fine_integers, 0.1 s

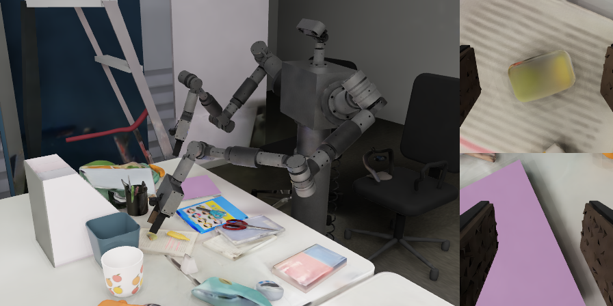R 491 -187 162, 27 -11 -96, -37 -93 0, 41. L 681 228 62, 50 -4 -87, -10 -100 0, 60. Camera 934 1675 846, -32 -88 -34, -94 34 0
49111,-18676,16180,29960,-5710,4537,4072,68106,22801,6237,30122,-1507,8025,5991

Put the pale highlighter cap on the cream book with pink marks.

49122,-18670,16198,29959,-5713,4544,4014,67958,22824,7643,30015,-1424,8084,6042
